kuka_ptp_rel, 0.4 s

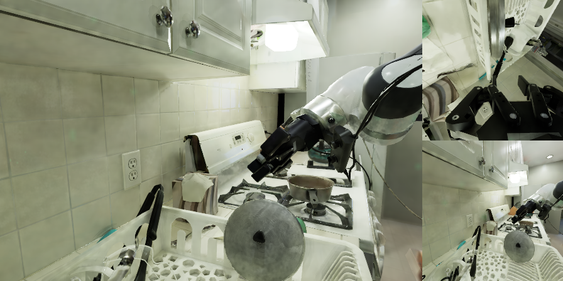R joints -114 49 92 -162 -21 182 1, 497 19 219, 60 53 -60, -6 78 63, 47. Camera 340 506 369, 47 -87 -16, -88 -48 0

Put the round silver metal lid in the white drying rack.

PTP_REL {A1 0.05, A2 0.10, A3 -0.28, A4 0.00, A5 -0.47, A6 0.02, A7 0.20}
GRIP(46.6)
